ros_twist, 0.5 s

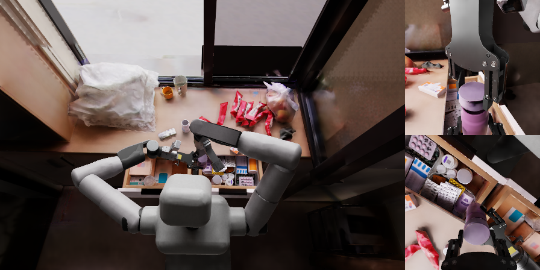R 307 -23 313, 0 0 -100, -55 83 0, 51. L 303 -22 237, -17 -95 -26, -98 17 0, 51. Camera -86 -36 1298, 46 1 -89, 2 -100 0

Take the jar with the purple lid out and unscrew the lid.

right_twist: {linear: {x: 0.059, y: -0.015, z: 0.004}, angular: {x: 0.00, y: 0.01, z: -0.45}}
right_gripper: {position: 0.010}
left_twist: {linear: {x: 0.043, y: 0.041, z: 0.001}, angular: {x: -0.01, y: -0.01, z: 0.08}}
left_gripper: {position: 0.010}
